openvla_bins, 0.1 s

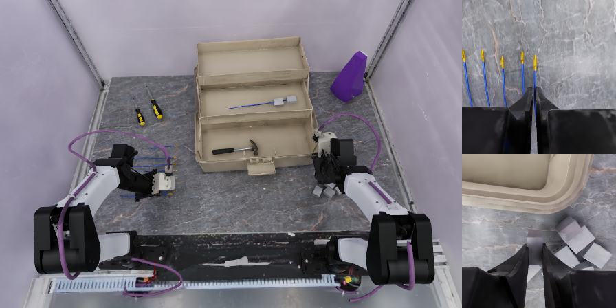R 295 67 983, -9 -10 99, 98 -20 7, 16. L -234 129 966, 60 30 74, 3 92 -40, 1. Camera 943, -2 -50 -86

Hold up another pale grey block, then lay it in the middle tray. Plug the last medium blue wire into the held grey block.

128 128 128 127 128 128 0 128 128 128 127 128 128 0
